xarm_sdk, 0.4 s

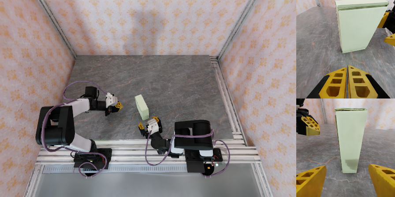R 175 5 71, 89 42 -16, 43 -90 5, 71. L 262 163 88, 17 -88 -44, -98 -18 0, 0. Camera -111 2 851, 49 0 -87, 0 -100 0
right.set_servo_cartesian([175.1, 4.6, 70.6, 163.8, -80.4, 41.5])
right.set_gripper_position(651)
left.set_servo_cartesian([262.1, 163.4, 88.0, -179.4, -64.0, -80.1])
left.set_gripper_position(0)

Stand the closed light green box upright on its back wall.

right.set_servo_cartesian([178.1, 2.2, 83.1, 179.0, -82.7, 24.4])
right.set_gripper_position(659)
left.set_servo_cartesian([261.8, 163.2, 88.1, -179.3, -64.0, -80.1])
